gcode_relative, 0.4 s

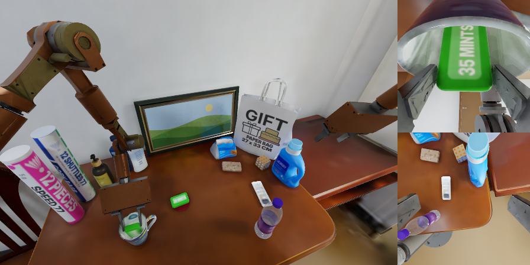R 496 -446 362, 31 16 -94, 13 -98 -13, 84. L 330 238 112, -61 -17 -77, 28 -96 0, 48. Base. Camera 71 2 716, 79 0 -61, 0 -100 0

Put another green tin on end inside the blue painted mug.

T1 G91 G1 X0.0 Y0.0 Z0.0 A0.0 B0.0 C0.0 S83.6
T2 G91 G1 X-0.4 Y0.5 Z-3.7 A-0.1 B-0.1 C0.0 S37.2
